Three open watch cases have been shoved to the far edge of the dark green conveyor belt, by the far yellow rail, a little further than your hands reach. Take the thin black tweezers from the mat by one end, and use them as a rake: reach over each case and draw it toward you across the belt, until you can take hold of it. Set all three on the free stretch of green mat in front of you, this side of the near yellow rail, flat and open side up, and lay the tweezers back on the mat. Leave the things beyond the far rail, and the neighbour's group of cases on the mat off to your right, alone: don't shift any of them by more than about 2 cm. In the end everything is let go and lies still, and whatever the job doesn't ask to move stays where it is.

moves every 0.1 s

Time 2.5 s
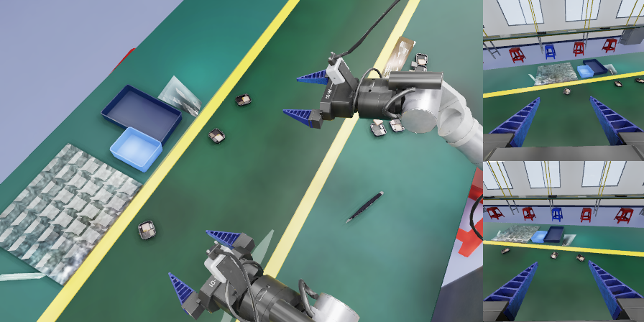C560 R531683398411528535536500593104e650677345 L478683303424529558561502579103e586678230

R505503495501498497460
R511506490501495494460
R518510482502492490470e526493525
R523513478503490488489e529490529
R515508485502493492500
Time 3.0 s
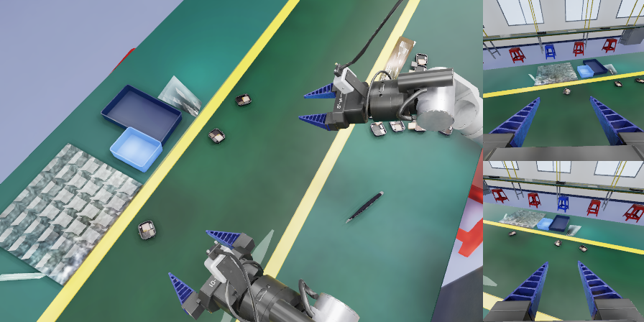C560 R539688392412540526525493596061e659675353 L478683303424529558561502579103e586678230

R514508485501494492500
R520511479502491489500
R516508485502493492500
R516508485502493492500
R521512479502490489500
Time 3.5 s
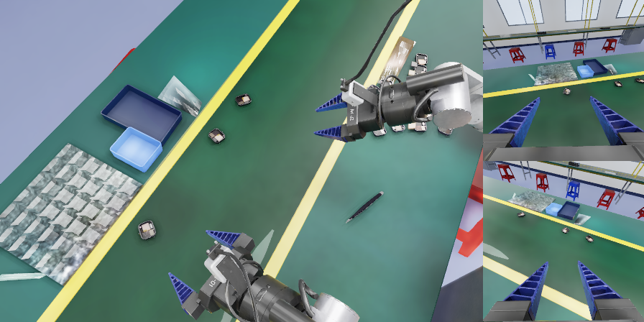C560 R547693383417554516510487599061e664672358 L478683303424529558561502579103e586678230

R515509484501493492500
R515509485501493492500
R521513479502489489500
R516509485502492492500
R515510485501492492500
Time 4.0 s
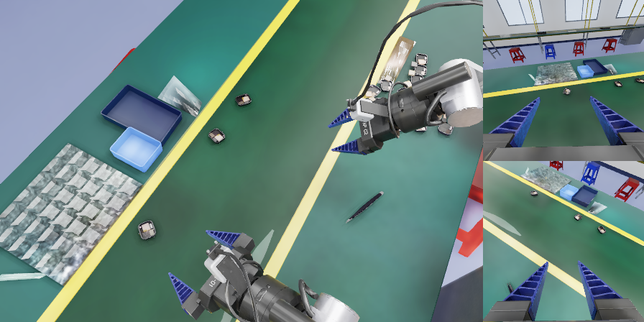C560 R556699375426567506494484599061e668668363 L478683303424529558561502579103e586678230

R520515479500489490500
R515510485501492493500
R515511485501491493500
R520516481500488491500
R515512486500492494500
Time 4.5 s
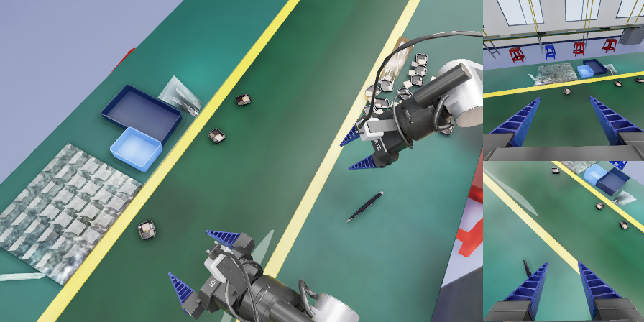C560 R565705366436577494474486596061e670665368 L478683303424529558561502579103e586678230

R516513487500492493500
R521517481500487491500
R514512487500491494500
R514513487499492493500
R518516483499489491500
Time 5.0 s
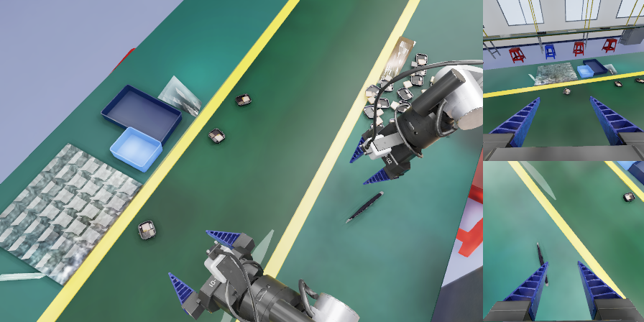C560 R574713359449584483456491589061e671663370 L478683303424529558561502579103e586678230

R514513487500491494500
R512510489500492495500
R512510489500493495500
R511509490500494495500
R509508492500494496500
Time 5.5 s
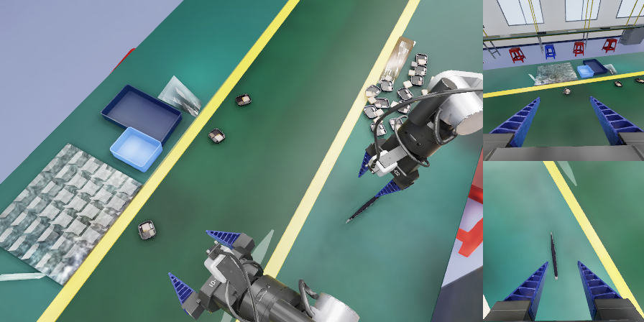C560 R580718353460589477444496583061e670662372 L478683303424529558561502579103e586678230

R506505494500496497500
R505504496500497497500
R504504496500497498500
R505504496500497498500
R505504495500497498500
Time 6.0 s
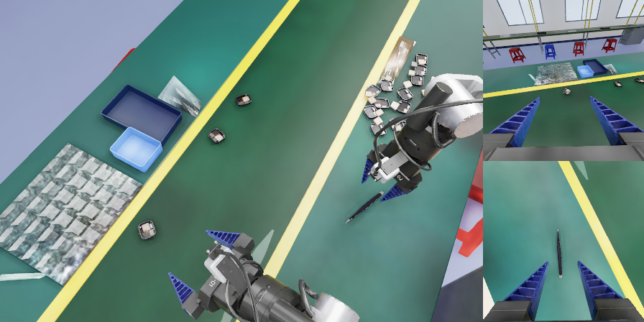C560 R583720351465590475439499580061e669662373 L478683303424529558561502579103e586678230

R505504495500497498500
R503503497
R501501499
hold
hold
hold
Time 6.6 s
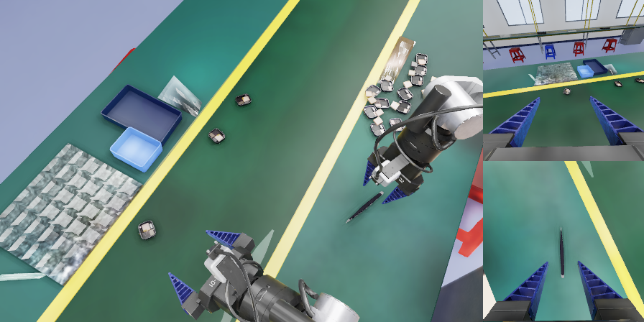C560 R584721350467591474438499578061e668662373 L478683303424529558561502579103e586678230

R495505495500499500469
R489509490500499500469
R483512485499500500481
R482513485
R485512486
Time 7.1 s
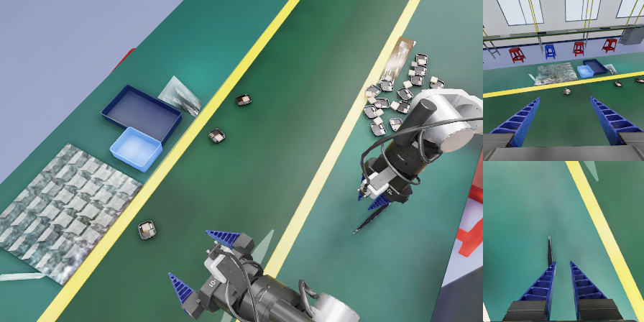C560 R578726344467591473437500578030e662666370 L478683303424529558561502579103e586678230

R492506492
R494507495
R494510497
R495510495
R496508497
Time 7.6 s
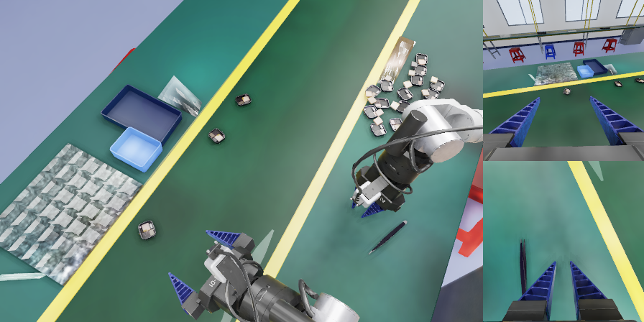C560 R575730341467591473437500578030e660668367 L478683303424529558561502579103e586678230

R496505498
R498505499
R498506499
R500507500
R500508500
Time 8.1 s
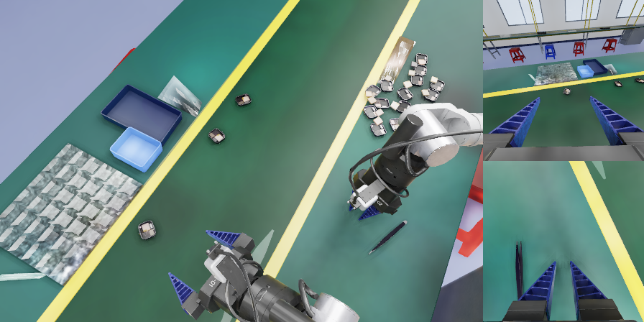C560 R574733341467591473437500578030e659668367 L478683303424529558561502579103e586678230

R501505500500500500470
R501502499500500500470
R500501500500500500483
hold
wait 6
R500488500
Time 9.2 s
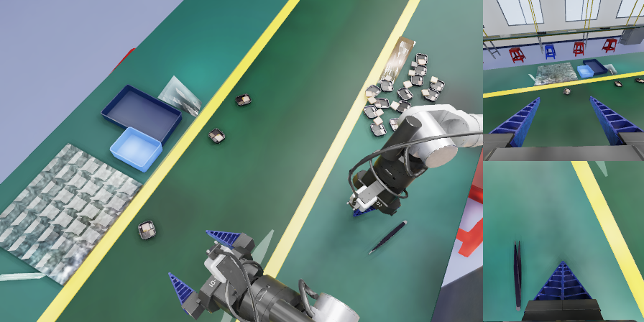C560 R575734341467591473437500578000e660668366 L478683303424529558561502579103e586678230

R500476500
R511467494501500501540
R524465487501500501540
R530479483500500500540
R525492486500500500530
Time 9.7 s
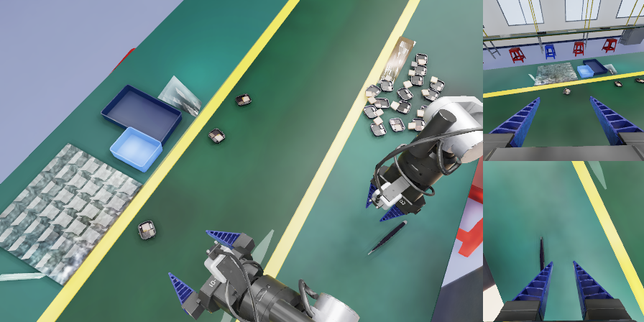C560 R583721336467591474438500578048e665667367 L478683303424529558561502579103e586678230

R523498488500500500517
R519498490500501500507
R514499492
R511501494
R510502495
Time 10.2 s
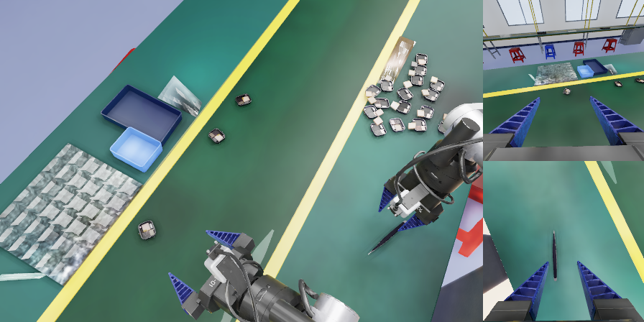C560 R591721332467591474438500579059e673666365 L478683303424529558561502579103e586678230

R509502495
R507501496
R507501496
R507502496
R508502496
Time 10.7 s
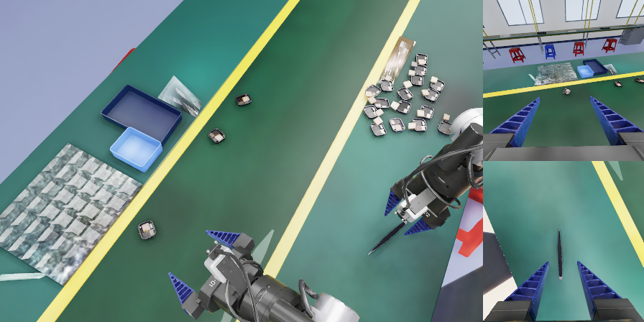C560 R594722330467591474438500579059e676665364 L478683303424529558561502579103e586678230

R505501498
R502500499
hold
hold
hold
R495504495500500500470
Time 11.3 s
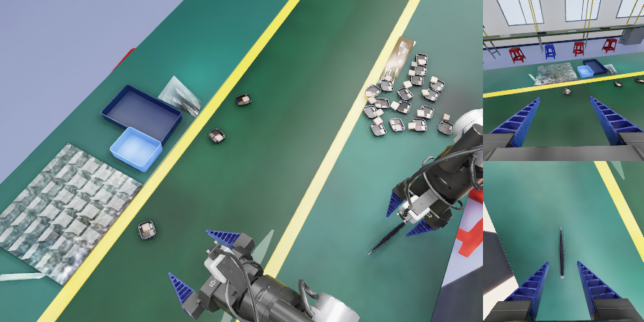C560 R595722329467591474438500579053e676665363 L478683303424529558561502579103e586678230

R490508490500500500470
R484511485499500500482
R483512485
R485511486
R492506492
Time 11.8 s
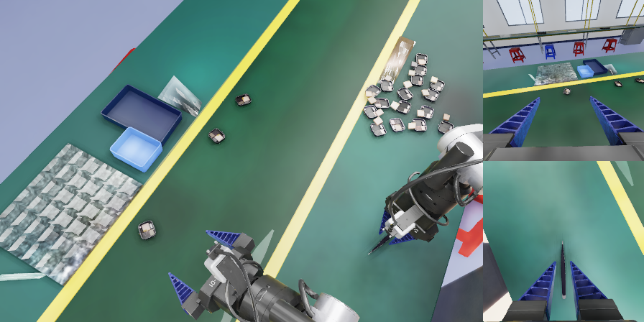C560 R588727323467591474438500579030e670670358 L478683303424529558561502579103e586678230

R495507495
R494509496
R495510495
R496508497
R497505498
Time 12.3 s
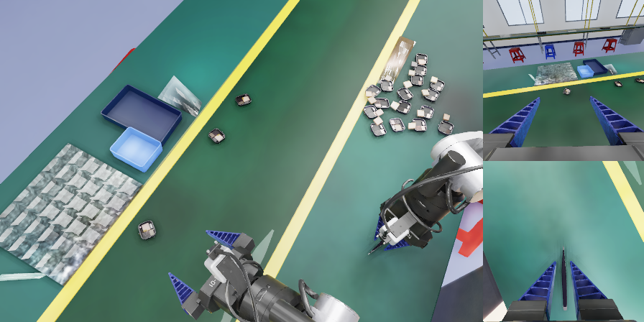C560 R586731321467591474438500579030e668671357 L478683303424529558561502579103e586678230

R498505499
R499507500
R500508500
R501508500
R501505499500499499469
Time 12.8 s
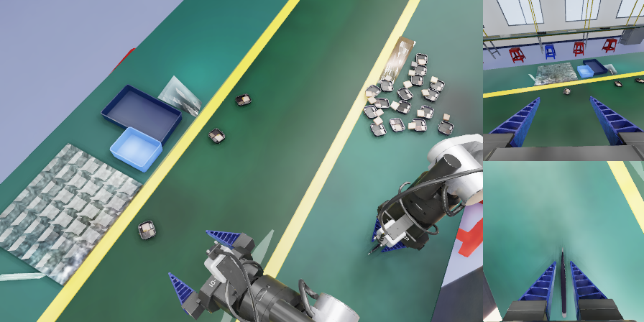C560 R585734321467591474438500579024e668671356 L478683303424529558561502579103e586678230

R501502499500499499469
R499500499500500500483
R499500499500500500494
R500500500500500500495
R500500500500500500495
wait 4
R500488500
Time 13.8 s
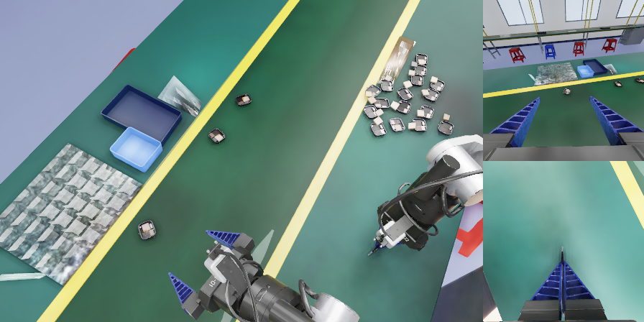C560 R586733321467591474438500578006e667672356 L478683303424529558561502579103e586678230

R500475500
R485471502497505501495
R474474504495510500495 Le490496483
R475481505496509500495 Le488495480
R473487506495510500495 L501501501
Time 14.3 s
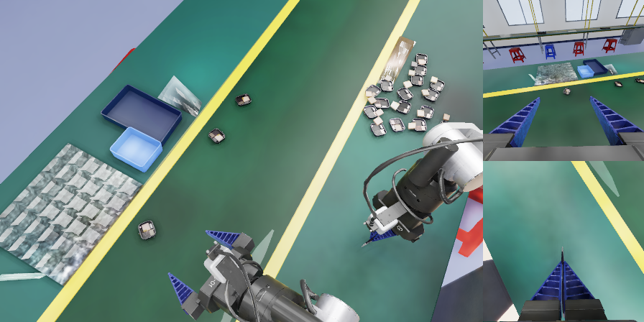C560 R578722321465589472447506585006e659673356 L478683303424529558561502579103e583677225

R468490506493513499495
R473493505495510500495e478500505
R473493505495510499495e479498508 L507502499502500497460e495496482
R469492506494512499495 L515504500504500494460e499496479
R472492505494511500495 L515504500503501496460
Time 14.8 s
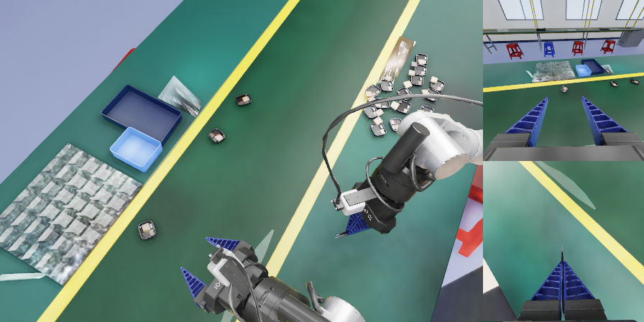C560 R563718324460587470466517593006e647674356 L481684302425530559561496579064e584677221

R474493505494511499495 L522505500505500493460
R468491506493513499495e475494508 L530508499508500489472
R472492505494510499495e479492513 L526506499507500490488e510497483
R474494506495509499495 L526507498507500490500e509496480
R469492505493512499495 L532508499508501489500
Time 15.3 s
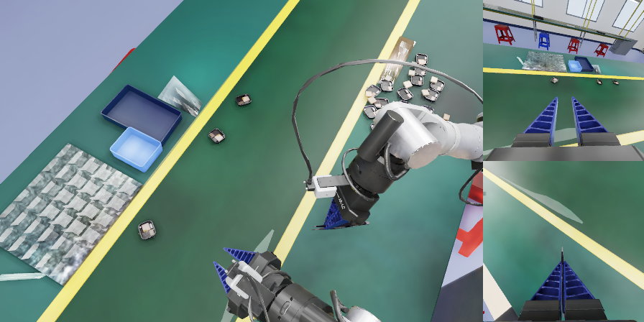C560 R549714326456584469486528595006e637672357 L494687302431535564559475577031e590676216

R473492504494510499495 L528508499507501490500
R473492505493510499495e480491508 L528508499507500490500
R468491505492512498495e478488510 L533509499509500488500
R473493507495510499495 L528508500507500489500e511493482
R473492504493510499495 L526507501507500489500e508493482
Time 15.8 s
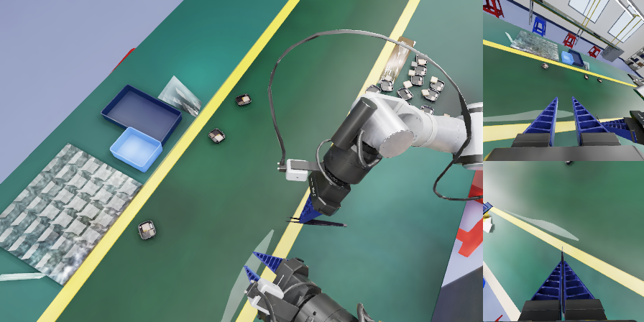C560 R534710328452581467505540592006e626668358 L508691302438538569552454572031e599675211

R469492505491512498495 L531508503508501488500
R473492504493509499495e482488507 L527508502507500490500
R473493504493509499495e483486510 L524507507507500490500
R469493507492511498495 L527507512508500487500e507497495
R474492504493510499495 L523506510506500489500e503497494
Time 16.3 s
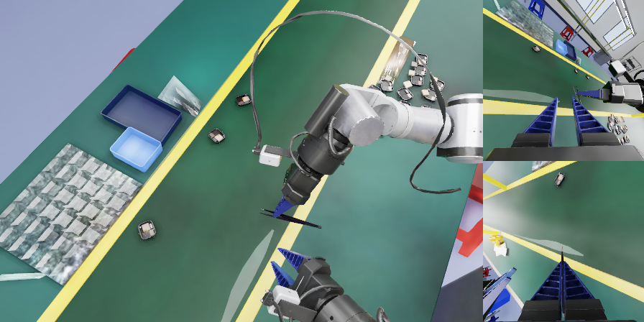C560 R520706330448578465523552582006e616662359 L521694305446539574541435564031e605673208

R478493504494509499495 L517505513504500491500
R479495504494508499495e486487506 L514505516505500490500
R480494504495507499495e487485509 L513504516505500491500
R485497505497505499495 L511505512503500493500
R489497501498503499495 L508504510502500495500e490499495
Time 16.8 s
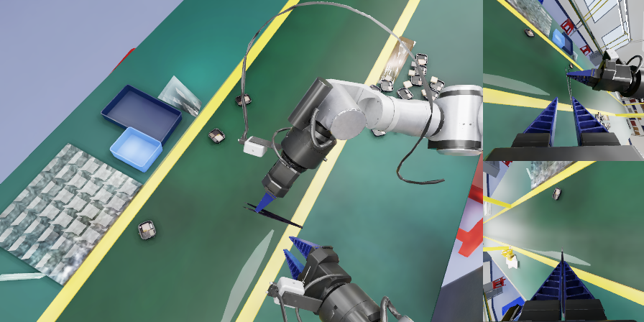C560 R510704331445576465533558574006e610657360 L526696312451541577531426559031e606675212

R491498501498503499495 L506503508501500496500e487498492
R492497501497503500495 L507503507501501496500
R492497501497503500495e496492508 L506503507501500496500
R492497501498503500495e496490509 L506504506501500496500
R493499503500502500495 L506503507502500496500e492499496
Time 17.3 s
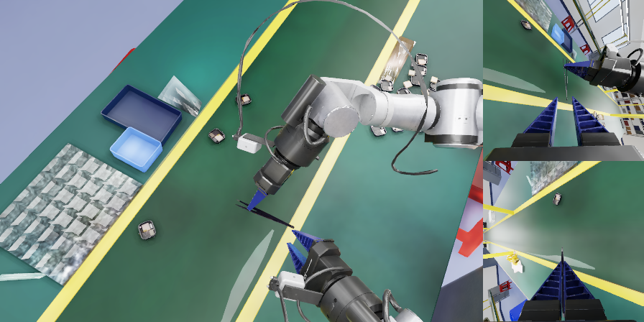C560 R506703332444575465537561570006e608654362 L528696315453541578526422557031e604675211

R494499501498502499495 L506504507501500496500e490499494
R496499500 L504503504
R498498500 L503502501
Re501498504 L502503499
Re501498504 L502503499
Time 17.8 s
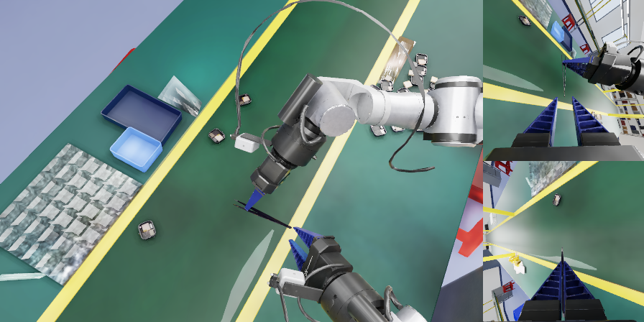C560 R505703332444575465539562568006e607653362 L529697317454542578525422557031e601675211

L502502499
L502503499
L501502500
hold
hold
